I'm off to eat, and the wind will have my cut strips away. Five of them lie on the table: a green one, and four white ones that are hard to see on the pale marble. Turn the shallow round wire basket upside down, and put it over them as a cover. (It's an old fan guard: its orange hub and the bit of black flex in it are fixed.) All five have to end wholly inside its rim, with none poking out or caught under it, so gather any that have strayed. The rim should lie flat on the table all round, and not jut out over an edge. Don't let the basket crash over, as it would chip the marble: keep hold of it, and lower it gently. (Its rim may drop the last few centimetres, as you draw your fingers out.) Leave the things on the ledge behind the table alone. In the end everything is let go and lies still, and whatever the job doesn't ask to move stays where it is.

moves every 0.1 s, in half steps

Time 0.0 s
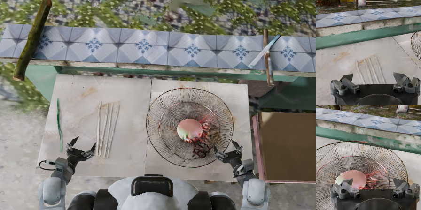C568 R583795323478557579596500527090e580755176 L421793324523556580596502471090e416748175

L461524520486490500460
L423548539472482501460
L407550556471480503460e326454592
L407550556471480503467e288378606
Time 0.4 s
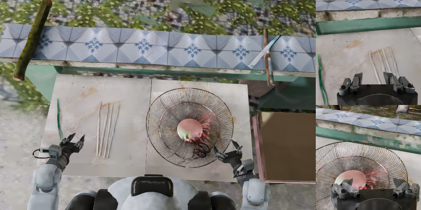C568 R583795323478557579596500527090e580755176 L407801332514569572599497484042e398747188

L405570541461482504479e311366631
L400568543463482504490
L400564545465480504500
L400560545467480504500e424420646
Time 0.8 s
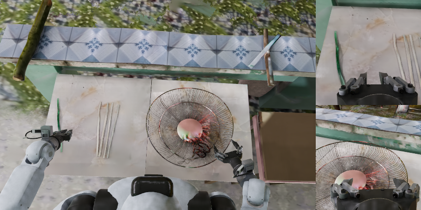C568 R583795323478557579596500527090e580755176 L389814341505585552600494500028e369725217

L398558548467480504500
L396558548467478504500
L400550545471480507500
L407544535473484507500
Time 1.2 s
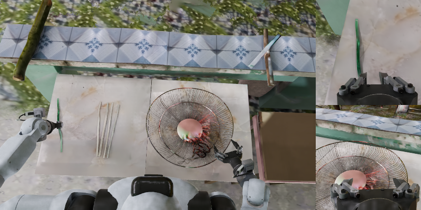C568 R583795323478557579596500527090e580755176 L372825351499594533599496515028e362705250

L431532520481490506500
L450522512487492505500
L478514501494496501500
L490502503
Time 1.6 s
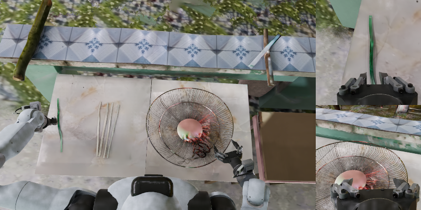C568 R583795323478557579596500527090e580755176 L364828353496597525598499519028e365697266

hold
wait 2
L497532506
L496562514
L493566507
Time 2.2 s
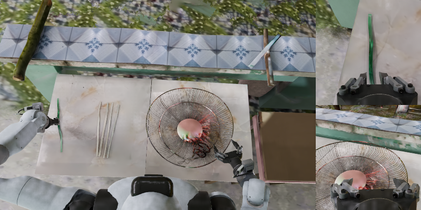C568 R583795323478557579596500527090e580755176 L364836355496596526598499519028e367697273

L491554505
L493536505e517504544
L498522504e514500534
L496510502
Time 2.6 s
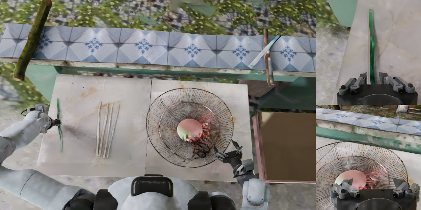C568 R583795323478557579596500527090e580755176 L363843356496597526598499519028e370698281

L498504498
hold
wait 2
L500504502500500500495
L500510502500500500495
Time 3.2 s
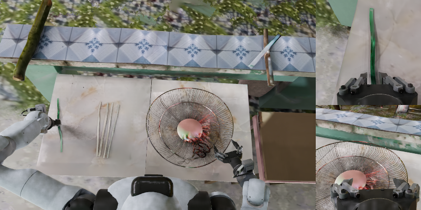C568 R583795323478557579596500527090e580755176 L363843356495597525598500519025e370699282

L500514500500500500490
L500508500500500500490
L500500500500500500490e502498504
L500498498500500500492
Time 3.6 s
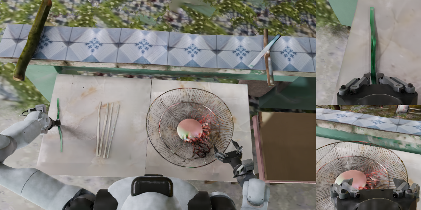C568 R583795323478557579596500527090e580755176 L363844356495597525598500519012e371699283

L502498498500500500493
L504500500500500500495
L502500500500500500495
L502500500500500500495
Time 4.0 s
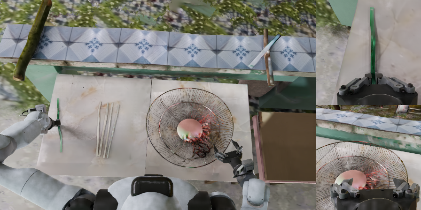C568 R583795323478557579596500527090e580755176 L363844356495597525598500519009e371698282

L526482499500502500495
L553462498500504500505
L591472497500512498500
L614490491500518498500
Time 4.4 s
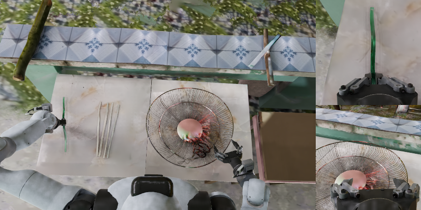C568 R583795323478557579596500527090e580755176 L375839355496596526599500514009e370695281

L626498489498522498500
L628498493498522498500
L622500494500522498500
L618504490500520498500
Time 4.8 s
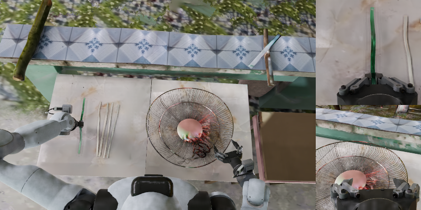C568 R583795323478557579596500527090e580755176 L399839354500597526600500500009e374694287

L586516490498514498500
L561524493498508498500
L529522495
L517516496
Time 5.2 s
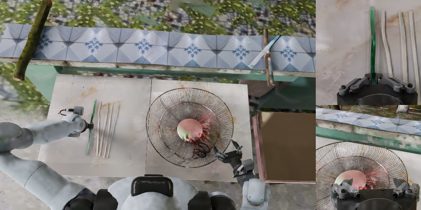C568 R583795323478557579596500527090e580755176 L410843353503597526600499494009e377696293

L506508499
hold
hold
hold
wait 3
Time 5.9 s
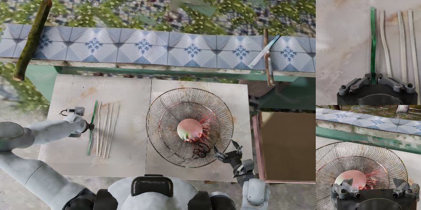C568 R583795323478557579596500527090e582755177 L410843353502597525600499494009e377696292

R466508516500476486460 L496466498500500500540
R434514532499452474460 L491432493502502500540
R417516539499442472460 L467420470508510497540
R419518537500442470478e647472600 L446426445511516495540
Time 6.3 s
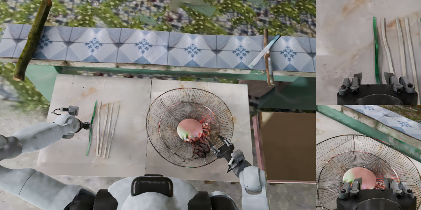C568 R570798329465563569581483556046e601753188 L404830349504596529599500489057e370693277

R419518537498442470490e647464622 L432436424511516493539
R421520537498442468500 L440434430515520490526
R455512521500466482500 L479460459514512487511e491598320
R455512521498466484500 L423434437515516496500e512534314
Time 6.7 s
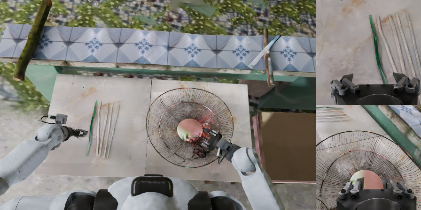C568 R556801335455571555553472580040e624746212 L401823342514593534597493478089e363707241

R432518530497450473500 L372416408516518502500e529498290
R427516540500442466500 L348402391518520504500e545470292
R427520536500444468500e516508673 L359408395516518502500e554458333
R425518541500442468500e476554666 L391422415514518498500
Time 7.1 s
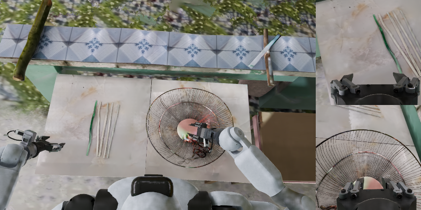C568 R542806341454582535510466593040e632744245 L378806323522588543592495461089e370705208

R418516547500440468500e450568671 L408432425514518498500
R416510549500442470500 L404434426514516498500
R420514545500442470500 L406434425512516497500e535516442
R422514545500444470500 L411442431512514499500e527530457
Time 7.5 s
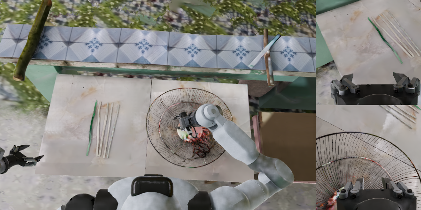C568 R525809349464592516462470587040e618754279 L361792308532582547585497447089e377703195

R424516543500444470500e418478651 L424444447514512498500
R424516543500444470500e414452647 L446464461508508497500
R430518544500444468500 L461480475504502498500
R430518544500444466500 L483490488e503514494
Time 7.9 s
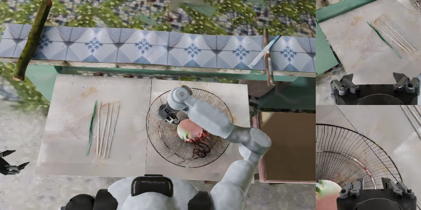C568 R508813357480598503424483562040e599746308 L352786301536579550582499442089e379705193

R432518544500446466500e381396623 L494496497e502514496
R445516544500452468500e380408595
R455514541501458472500 L500502496
R470512529500472480500 L498502496
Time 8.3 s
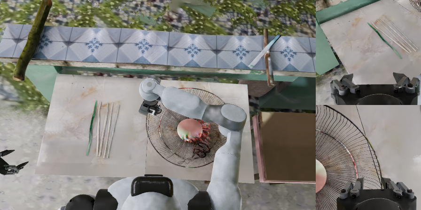C568 R496816364500600499405500532040e576730326 L352785301536579550582499442089e379706192

R482508518499484488500e447456524 L498502496
R497504512501494494500e476466513 L500502496
R503498510
R504500502
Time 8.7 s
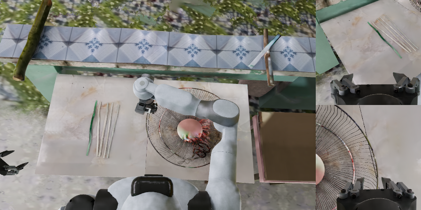C568 R494816366504600500404504527040e570726328 L351785301536579550582499443089e379706192

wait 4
R502528504
R501556508
R504572504498498498500e475506503
R504570502498498496500e471498505
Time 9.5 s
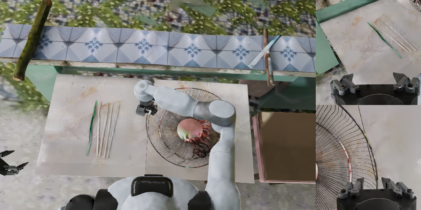C568 R494827367504600500404504527040e568728329 L352785301536579550582499443089e379706192

R507554509
R503544506
R502532502
R502522500e485492504
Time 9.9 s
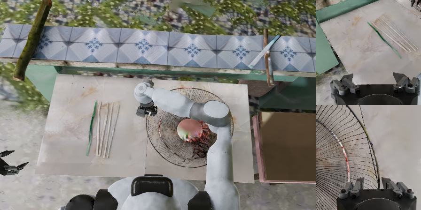C568 R495834368505600500404505527040e565729329 L352785301536579550582499443089e379706192

R500510500e489488505
R504502502
hold
hold
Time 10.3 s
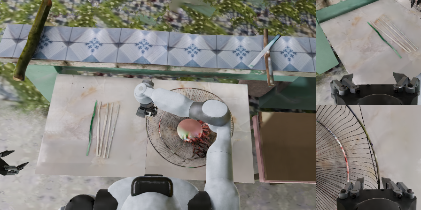C568 R495835368505600500404505527040e564728329 L352785301536579550582499443089e379706192

R500500500498500500460
R500500500498500500460
R496500500500500500472
R496500498500500500479
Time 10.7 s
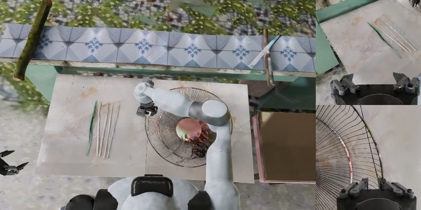C568 R495835368506600499404506527021e564728329 L352785301536579550582499443089e379706192

R496500498500500500479
R498500498500500500479
R502460496
R508420497500500504490
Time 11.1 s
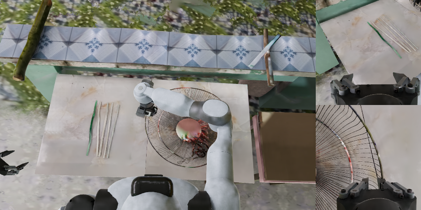C568 R496831367505600499404506527018e565725329 L352785301536579550582499443089e379706192

R511398505502500504481
R510398503504500504484
R502398500503500506486e530420502
R504394502503500506488e526410499
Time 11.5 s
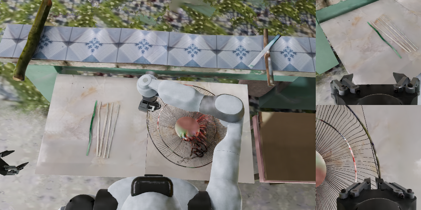C568 R497813366501600499404502527012e572714330 L352785301536579550582499443089e379706192

R497388510507500509489
R487386507507500513489
R475382505506500519490
R471380507508500521490e530426483
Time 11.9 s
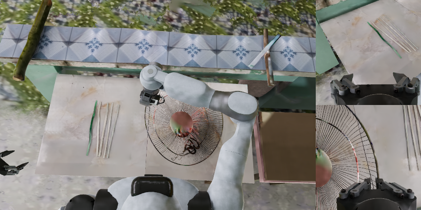C568 R494791367492600502404492527011e579702328 L352785301536579550582499443089e379706192

R471380507509500523490e537424478
R473380505511500525490
R472384501511500529490
R464380500510500531490
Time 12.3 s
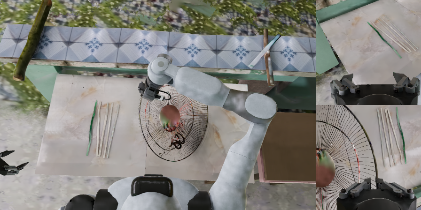C568 R486765367470595508409469526011e589691323 L352785301536579550582499443089e379706192

R454386499510500533490e539472474
R448392498512500536490e537482476
R448398496514500536490
R444400495512500536490
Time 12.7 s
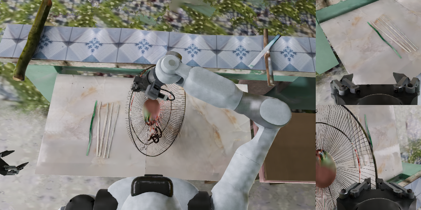C568 R477747367449585515418447523011e596689319 L352785301536579550582499443089e379706192

R436410493512500538490
R430424492512500538490e516536500
R428440492512500538490e507548505
R423446489511500540490
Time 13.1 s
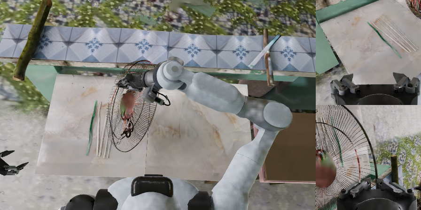C568 R460731365426564522439423517011e598696319 L352785301536579550582499443089e379706192

R423448489512500538490
R423450489510500537490
R421462489511498540490e480566516
R421474489511498540490e474578517
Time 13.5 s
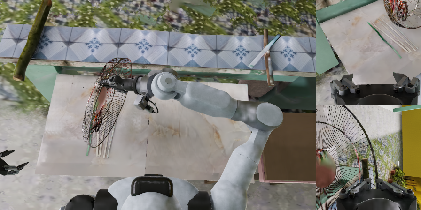C568 R443724364412539526462408510011e595707321 L352785301536579550582499443089e379706192

R421486489510500537490
R419486488510500537490
R423496489509500539490
R427508491510500537490e447598506
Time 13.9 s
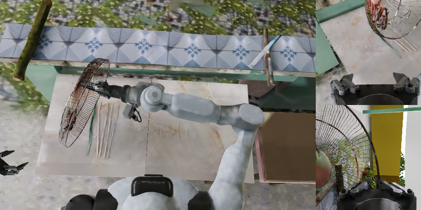C568 R426723361405511528489401502011e586723324 L352785301536579550582499443089e379706192

R430522494510500537490e442604497
R434526496507500539490
R440534499508502537490
R442538497510502535490
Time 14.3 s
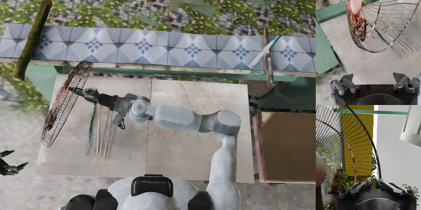C568 R412729359405482527517402494011e574742322 L352785301536579550582499443089e379706192

R464544498507500525490
R486550502502500516490
R520544500501502508490
R544538489
